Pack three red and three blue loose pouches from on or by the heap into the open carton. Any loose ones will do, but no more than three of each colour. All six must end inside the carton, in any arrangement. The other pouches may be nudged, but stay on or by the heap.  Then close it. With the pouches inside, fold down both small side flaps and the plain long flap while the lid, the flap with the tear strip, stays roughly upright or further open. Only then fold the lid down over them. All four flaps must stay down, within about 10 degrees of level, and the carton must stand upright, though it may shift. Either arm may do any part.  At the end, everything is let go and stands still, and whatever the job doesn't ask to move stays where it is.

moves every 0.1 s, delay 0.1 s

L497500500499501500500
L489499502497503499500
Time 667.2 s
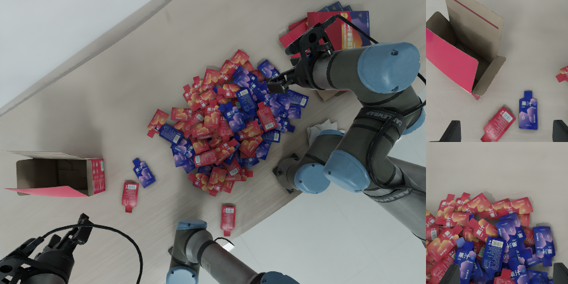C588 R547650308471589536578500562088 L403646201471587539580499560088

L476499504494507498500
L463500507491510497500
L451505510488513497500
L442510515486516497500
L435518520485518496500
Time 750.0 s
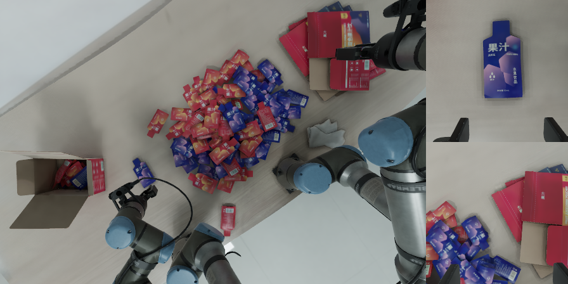C588 R596641320493589545599500514087 L428720209488597520586500552074

hold
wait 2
L498502502499500499500
L494508507496499496500
L488517516492499494500
L485527523488500492500
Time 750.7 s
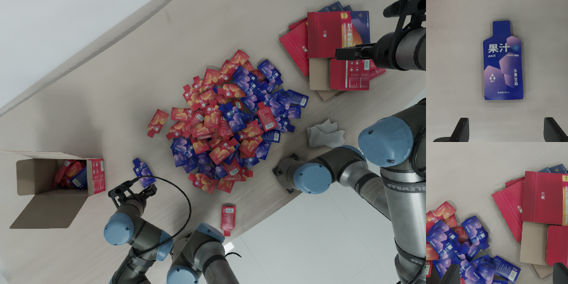C588 R596641320493589545599500514087 L426723211491598516585499552074

L484534526487501492500
L487534524488500493500
L492526516491500496500
L497512508496500498500
L499503502
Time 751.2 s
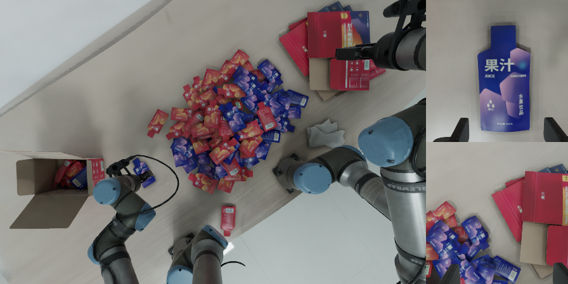C588 R596641320493589545599500514087 L421736220500600500586500552074

hold
hold
hold
L499504501500500500508
L499509502500499500508
L499513503500499500507
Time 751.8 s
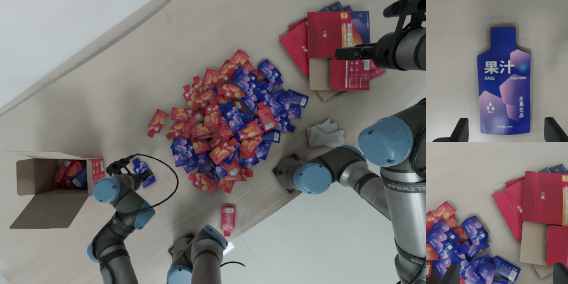C588 R596641320493589545599500514087 L421737221501600500585499552082

L499514503
L499513503500499500500
L499514502
L500514501
L500514501
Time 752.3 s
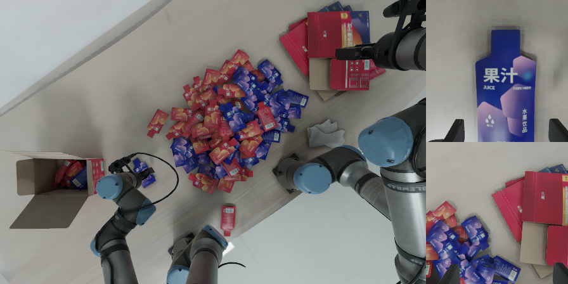C588 R596641320493589545599500514087 L420743222500600500585500553082

L501513501
L501513501
L501509500
L500508500
L500507500
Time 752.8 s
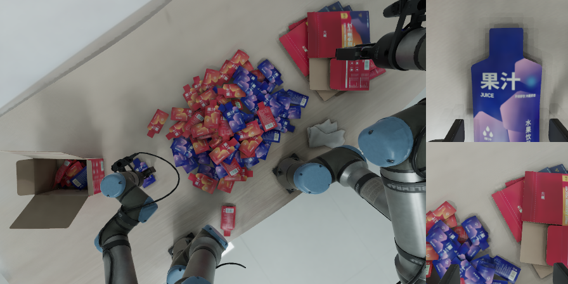C588 R596641320493589545599500514087 L420748222500600500585500553082

L500507500
L501505499
L501503499500500500495
L501503500500500500495
L500502500500500500490
